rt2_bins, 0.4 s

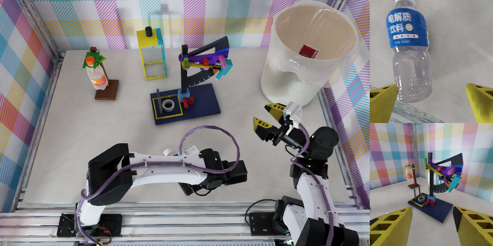R 268 -231 244, 69 72 4, 73 -69 0, 54. L 146 -43 74, 40 12 -91, 52 -84 12, 89. Camera -166 -6 948, 50 1 -87, -1 -100 -1

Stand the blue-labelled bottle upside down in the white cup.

0 128 128 128 128 128 128 107 122 124 125 132 127 129 8
